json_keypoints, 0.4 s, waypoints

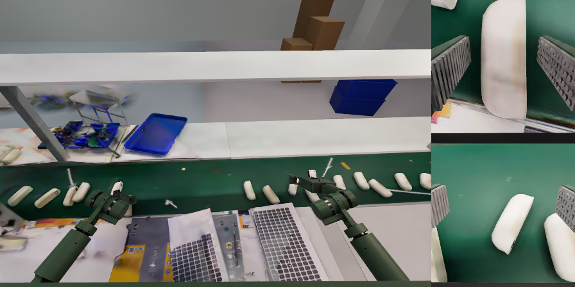R 676 -420 136, 75 -1 -66, -2 -100 0, 85. L 593 433 30, 45 14 -88, 29 -96 0, 58. Base. Camera 110 -1 874, 74 -1 -67, -1 -100 1
{"right": {"points": [586.2, -418.0, 215.3, 677.5, -367.0, 136.4, 675.3, -472.2, 136.0]}, "left": {"points": [539.4, 417.2, 135.8, 604.7, 395.9, 29.9, 582.1, 470.8, 29.9]}, "base": [0.0, 0.0, 0.000]}

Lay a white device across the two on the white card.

{"right": {"points": [586.1, -418.1, 215.4, 677.5, -367.0, 136.5, 675.2, -472.2, 136.0]}, "left": {"points": [538.7, 417.3, 128.1, 599.4, 412.1, 22.3, 586.5, 454.8, 22.3]}}
